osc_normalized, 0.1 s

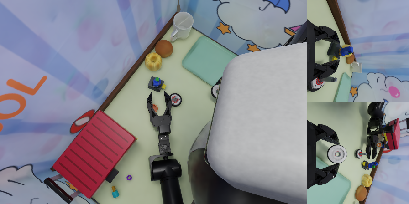R 79 -259 92, 58 52 -63, 67 -74 0, 67. L 303 -101 63, 65 -76 -8, -76 -65 -2, 55. Camera 200 85 871, 12 -17 -98, -82 -58 0

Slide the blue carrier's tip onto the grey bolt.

[0.000, 0.000, 0.000, 0.000, 0.000, 0.000, -0.12, 0.003, 0.001, -0.002, 0.000, 0.000, 0.000, -0.19]
